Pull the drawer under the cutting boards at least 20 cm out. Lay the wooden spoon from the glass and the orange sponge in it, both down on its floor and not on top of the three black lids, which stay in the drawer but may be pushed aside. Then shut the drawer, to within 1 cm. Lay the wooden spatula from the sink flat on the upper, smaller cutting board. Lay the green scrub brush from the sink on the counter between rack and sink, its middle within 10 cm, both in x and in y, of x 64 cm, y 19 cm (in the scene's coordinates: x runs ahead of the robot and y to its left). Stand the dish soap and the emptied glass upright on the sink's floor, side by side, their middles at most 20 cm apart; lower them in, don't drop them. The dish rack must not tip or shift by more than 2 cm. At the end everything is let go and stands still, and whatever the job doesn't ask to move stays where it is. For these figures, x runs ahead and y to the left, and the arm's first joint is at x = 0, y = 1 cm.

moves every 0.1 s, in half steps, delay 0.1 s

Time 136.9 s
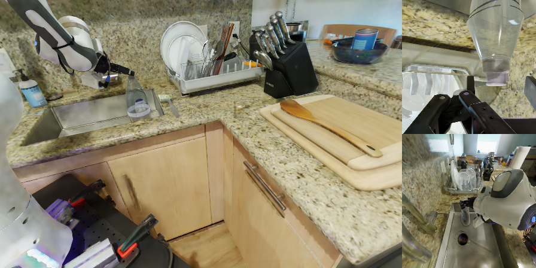C532 R410562483552550569421499561059e391457350

R475436422492502502500
R488418426489502502512
R500402430489502502512
R508390435489500502520
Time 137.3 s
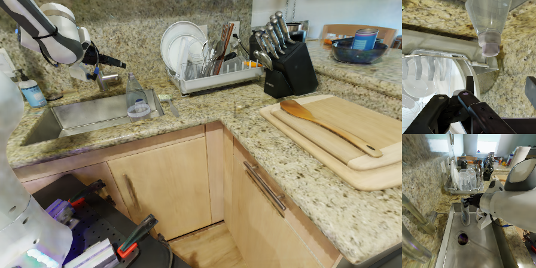C532 R406548476552549569421498561069e394450339

R511386436489500502511
R512386437489500502518
R512388437488500500511
R508428447488500500509
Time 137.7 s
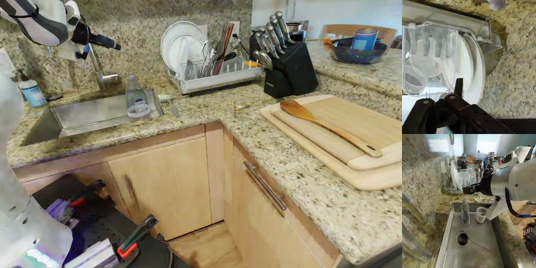C532 R407528471553549569421497562087e398445327

R503468459489498502500
R501504467489498502500
R502522476489498502500
R500524481488500500500
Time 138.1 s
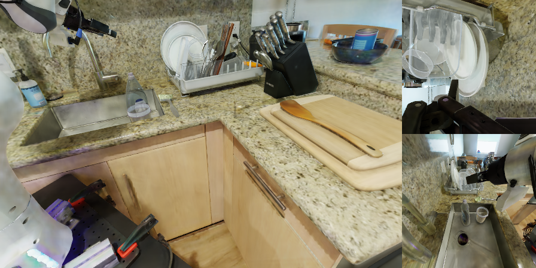C532 R408522468553549569421498562089e401442320

R500520484489500502500
R500514488491498501500
R500506493
R500502496
